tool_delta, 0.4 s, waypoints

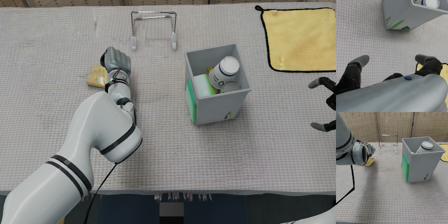R 340 638 334, -48 80 37, -3 -43 90, 80, tips 15 75 142, 10 147 155, -3 82 89, -22 83 86, -36 84 76. L -186 809 530, -35 93 6, 16 0 99, 87, tips -3 70 142, 9 148 148, 17 78 85, 32 81 77, 49 80 70. Camera 849, -1 89 45, 100 2 0

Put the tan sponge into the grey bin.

R500500500500500500505t500501500i500499500r500500500l500500500 L499498514500500500505t500501500i500499500
